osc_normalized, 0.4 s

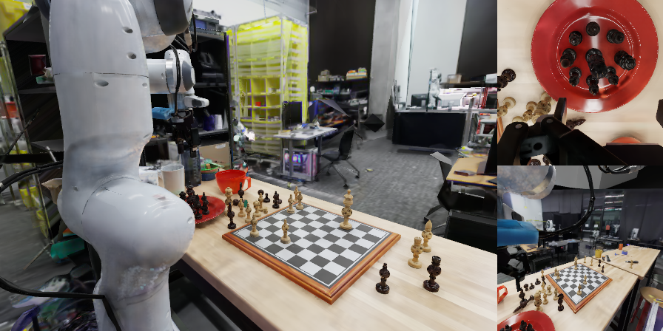R 351 440 222, 1 0 -100, 1 100 0, 83. Camera -100 -405 431, 64 73 -26, 75 -66 -3

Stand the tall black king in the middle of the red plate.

[0.003, 0.002, 0.001, 0.000, 0.000, 0.000, -1.00]
